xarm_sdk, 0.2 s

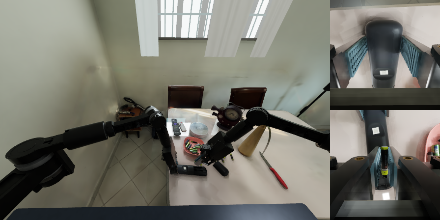R 413 -184 75, 5 44 -90, 98 -19 -4, 9. L 410 -71 18, -2 -26 -97, 100 -7 0, 46. Base. Camera 101 0 623, 82 -2 -57, -2 -100 1
right.set_servo_cartesian([413.4, -183.6, 74.6, -177.1, -25.9, 77.6])
right.set_gripper_position(95)
left.set_servo_cartesian([409.8, -70.9, 17.8, -179.7, 15.2, 85.9])
left.set_gripper_position(468)
base.move(0.0, 0.0, 0.0)

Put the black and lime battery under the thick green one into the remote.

right.set_servo_cartesian([403.4, -179.9, 77.1, -179.0, -27.5, 82.7])
right.set_gripper_position(71)
left.set_servo_cartesian([410.1, -71.1, 17.8, -179.8, 15.2, 85.9])
left.set_gripper_position(302)
base.move(-0.1, -0.1, 0.0)
